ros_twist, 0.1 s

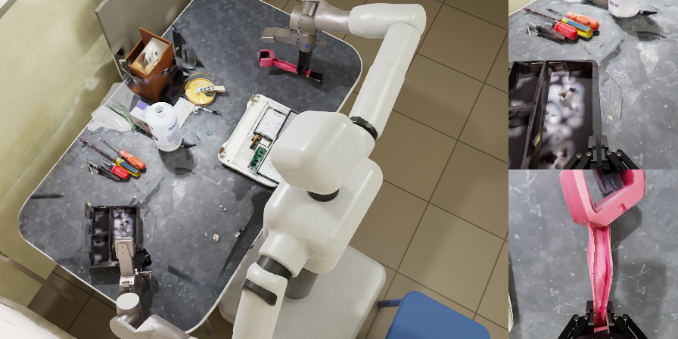R 302 -505 51, -8 2 -100, 15 -99 -3, 14. L 409 275 42, 49 -66 -58, -80 -59 0, 5. Camera -115 461 1649, 21 -33 -92, -84 -54 0

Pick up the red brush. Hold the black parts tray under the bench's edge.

right_twist: {linear: {x: 0.008, y: -0.021, z: 0.010}, angular: {x: -0.14, y: 0.01, z: 0.04}}
right_gripper: {position: 0.000}
left_twist: {linear: {x: 0.003, y: 0.003, z: -0.011}, angular: {x: 0.00, y: 0.00, z: 0.00}}
left_gripper: {position: 0.000}
